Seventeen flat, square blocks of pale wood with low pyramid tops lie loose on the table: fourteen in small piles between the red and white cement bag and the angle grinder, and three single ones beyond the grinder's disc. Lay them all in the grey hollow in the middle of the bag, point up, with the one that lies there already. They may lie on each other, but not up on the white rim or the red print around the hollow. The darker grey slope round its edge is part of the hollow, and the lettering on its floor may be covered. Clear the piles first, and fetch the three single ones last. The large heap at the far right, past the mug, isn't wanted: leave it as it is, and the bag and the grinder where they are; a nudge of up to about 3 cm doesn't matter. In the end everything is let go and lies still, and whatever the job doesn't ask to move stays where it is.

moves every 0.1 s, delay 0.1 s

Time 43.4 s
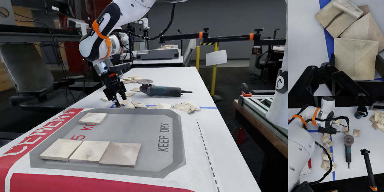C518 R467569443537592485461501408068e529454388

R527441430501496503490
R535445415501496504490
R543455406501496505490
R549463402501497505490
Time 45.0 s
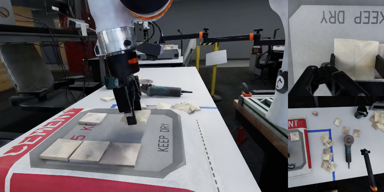C518 R492547346514599496484498401068e566398351

R533515443502500504490
R528518455501501503490
R521518473501502502490
R516519487501503501490
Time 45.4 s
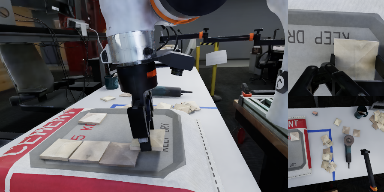C518 R499551327509600497488498401068e568397346

R511515496501504500490
R509511501501504499490
R508507501501504499490
R507504501501503499490
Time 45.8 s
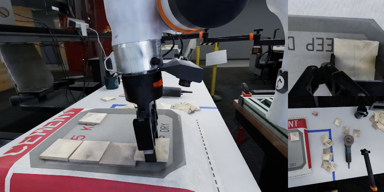C518 R501554324509600497488498401068e566398344

R507502501501503500490
R507502501501503500490
R507502501
R506502501
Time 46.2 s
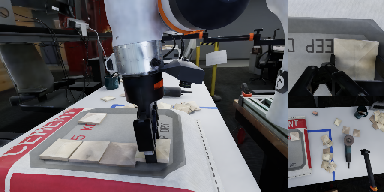C518 R501555324509600497486499401068e565399344

R504501502
R502500502
R500499502
hold
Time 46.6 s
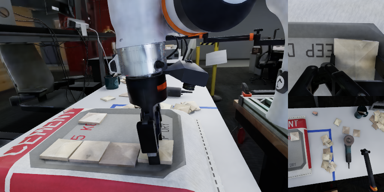C518 R503556324509600498485499401068e566399344

hold
hold
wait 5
R500498500500500500521
R500499500500500500521
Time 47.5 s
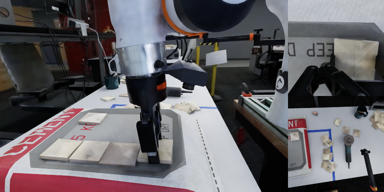C518 R503555325509600498485499401068e566398344

R500493505500500499521
R500487509500500499513
R499482531500498500505
R499479551499496500500
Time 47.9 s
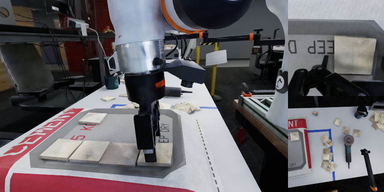C518 R501554326508600498485499401089e567398345

R499482574499493501500
R499485589499490501500
R500491595499488502500
R500495594499487502500
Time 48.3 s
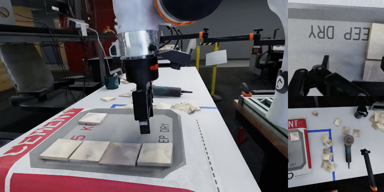C518 R499549346504600498490499401088e571396350

R498499592499486503500
R496502591499485504500
R492505591498484505500
R488507592498484505500
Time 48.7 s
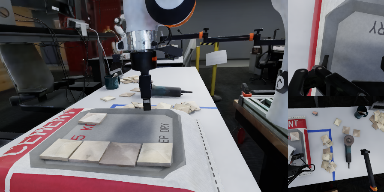C518 R499547374501600498502498400088e572395357

R485512593498485505500
R483516594498485505500
R482520594498486505500
R482522595498486505500
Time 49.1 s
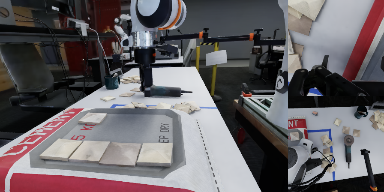C518 R497547401496600497516498401088e569398365

R482523589498487504500
R481524583497488504500
R482524568496490503500
R482523557496492502500
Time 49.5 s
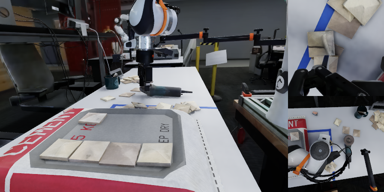C518 R495550429492600498527500404088e562403375

R483521540496494502500
R484519527496495501500
R486516513495497501500
R489512505495498501500
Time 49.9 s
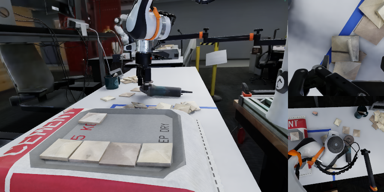C518 R493553442491600498531501405088e558409382

R491510501495498501500
R493508499496498502500
R493508499496498502500
R494508498496499502500
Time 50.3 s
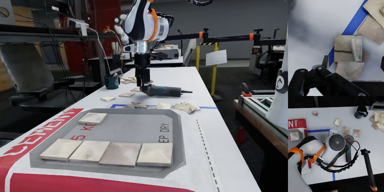C518 R492554443491600497532500405088e557410383

R495507500496499501500
R497506501
R498503501
hold
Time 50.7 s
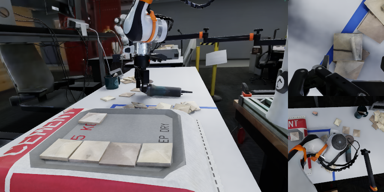C518 R491556443490599494533497406088e556411385

hold
R500498498
R501498499
R501498499
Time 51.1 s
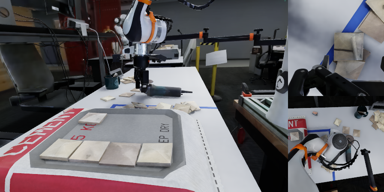C518 R490556443490599493533497406088e555412385

R501498499
R501498499
R501498499
R501498499
R501498499
R501506499
R501513499
R500528499502500500500
R499543499
R497550500503499500500
R496551502503499500500
R495542505503499501500
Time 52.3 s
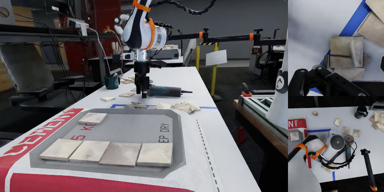C518 R491564441491599493533496406088e552416387

R494531508503499502500
R493519509502499502500
R494511509502500502500
R494507509502500502500
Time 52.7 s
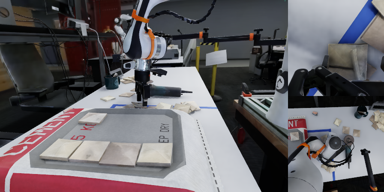C518 R491572440492599493534496406088e549421390

R495506507502500502500
R496506506
R496507505
R497506505
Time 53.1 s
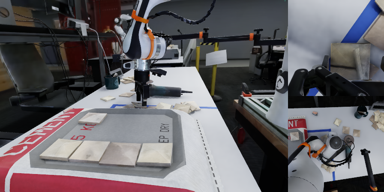C518 R490572441491599494534497406088e549421390

R498505504
R498503502
R499501501
hold
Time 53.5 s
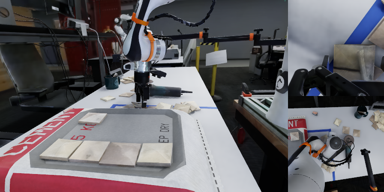C518 R490574442490599495534498406088e548423391

hold
hold
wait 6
R501499499500500500460
R501499499500500500460
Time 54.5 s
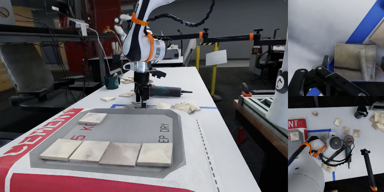C518 R490574442490599495534499406087e548423391

R501499499500500500462
R501499499500500500471
R501499499500500500480
R501499499500500500481
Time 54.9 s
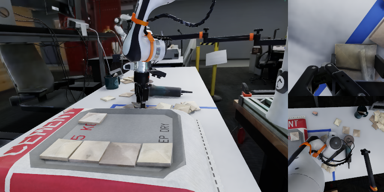C518 R489574442490599495534499406067e548423391

R501499499500500500481
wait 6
R500493499
R500488499
R497475493
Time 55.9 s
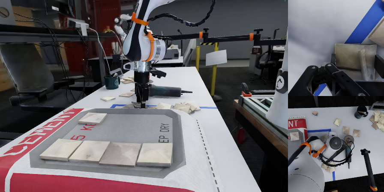C518 R490574442490599495534499406067e548422391

R495464487500501499490
R489454470500504496490
R485447454500507494490
R480449437500511491490
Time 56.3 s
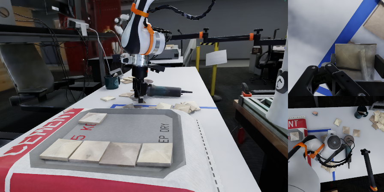C518 R486565439489599496533500406067e551417386

R477454426500513490490
R477463421501515488490
R477471422501516487490
R477479424502517487490
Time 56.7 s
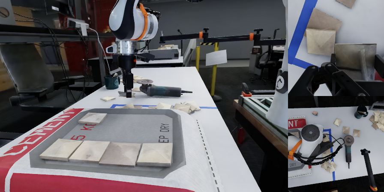C518 R476552416495600496523497403067e553409372

R476485427503517487490
R473490429503518487490
R469493431504518486490
R466498432504517487490
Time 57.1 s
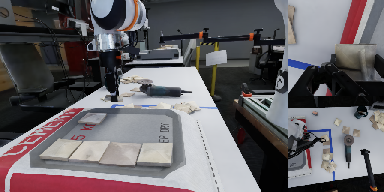C518 R469547390503600495507494400067e552407361

R463505434505516487490
R463514439505514488490
R463521443506513489490
R468528455506510490490
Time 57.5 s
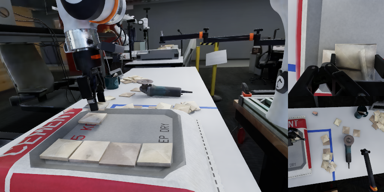C518 R460545366511599493494494400067e548409353

R472531465505508492490
R479530481505506494490
R484527492504505495490
R489519501504504496490
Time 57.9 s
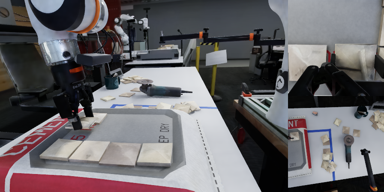C518 R454552353515599494488496401067e541416348

R492512504503503496490
R493507504503503497490
R494505504503503497490
R495504504503503497490
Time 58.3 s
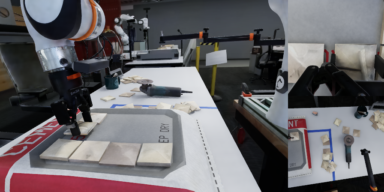C518 R453554353516599495488497401067e539419348

R496505504503503497490
R496505504503502497490
R497504504503501498490
R498503505
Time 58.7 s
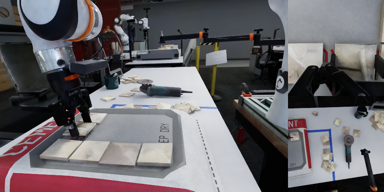C518 R452555353518598495485498401067e538420348

R499501504
R500499502
R501498500
R501498499
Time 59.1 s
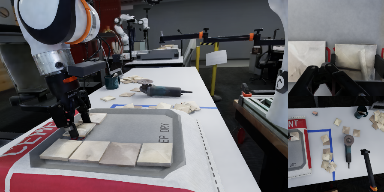C518 R451556354518598497485500401067e536421348

R502498499
R502498500
R502498500
R502498500
R502498500
R502498500
R502498500
R502498500499500500521
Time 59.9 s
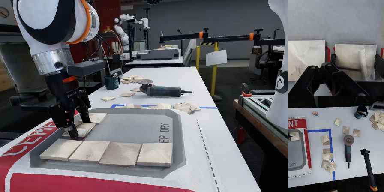C518 R451556354518598498485500401067e536421347

R502498500499500500521
R503492503499500500521
R504486506499500500514
R509481525499499501505
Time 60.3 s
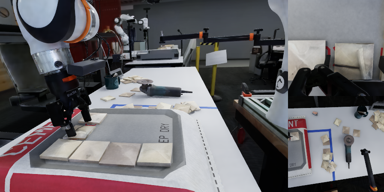C518 R451555354518598497485500401086e537421348

R513479542499497502500
R519483563499493503500
R524488577498491504500
R525495583498488506500
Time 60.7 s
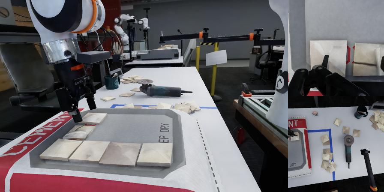C518 R454549366518598498487501401088e540417351

R524500585498487508500
R523505584499486509500
R522508582499486509500
R521511581499486509500
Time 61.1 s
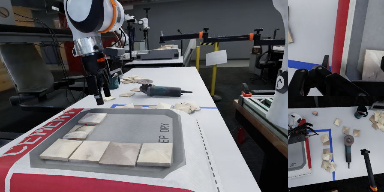C518 R462549393513599498496499400088e544414361

R519512581499485509500
R516513576499487509500
R513514571499488508500
R507517558499491507500
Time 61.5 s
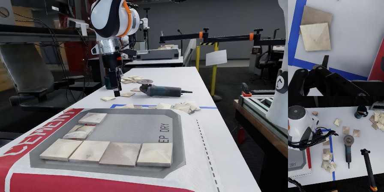C518 R470550418508600499508498400088e546413370

R502519548499492507500
R494519533499494506500
R489518524499495506500
R485515514499497505500
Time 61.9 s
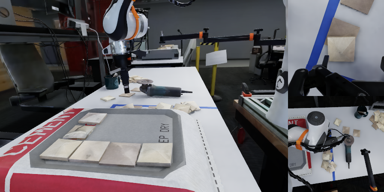C518 R476553433506600499514498401088e547415377

R484513508499498505500
R484511505499498505500
R484509504499498505500
R485509504499498505500
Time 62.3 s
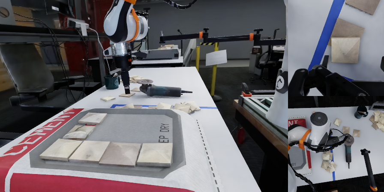C518 R476554434505600499516498401088e547416378

R486509505499499504500
R489508505499499503500
R493507504
R495504502
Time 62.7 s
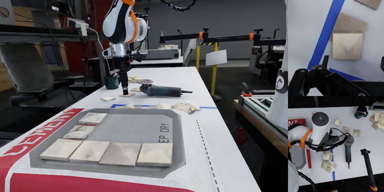C518 R473555435502600498517498401088e546417379

R498501500
R499498499
R500497498
R501497499
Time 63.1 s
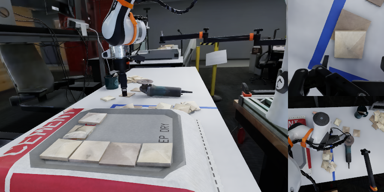C518 R472557436502600498517498402088e545419380

R502498498
R503498498
R503498498
R503498498
R503498498
R503498498
R503505498
R503512498
R503528498501500500500
R501542499
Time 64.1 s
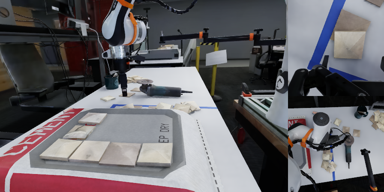C518 R472557435502600498517497402088e544419380

R499549500
R498551502
R497541503
R495530505
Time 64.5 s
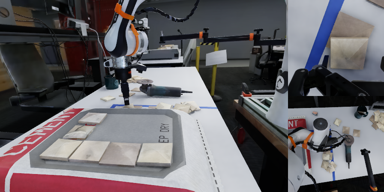C518 R474568434503600498517498401088e541424381

R493518506
R492510507
R492506506
R492506505
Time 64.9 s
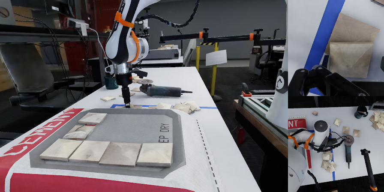C518 R474573434503600499517498401088e539427383

R493506504
R494507504
R495507504
R497506504
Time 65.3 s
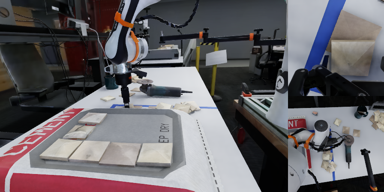C518 R473573434502600499517498401088e539427383

R498504502
R498501501
hold
R500498499
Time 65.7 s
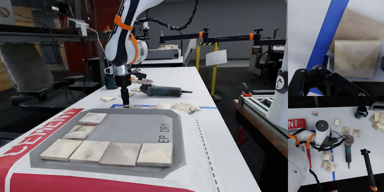C518 R473575435501600499517499402088e538429384

R501498499
R502498499
R502498499
R502498499
R502498499
R502498499
R502498499
R502498499501500500460
R502498499501500500460
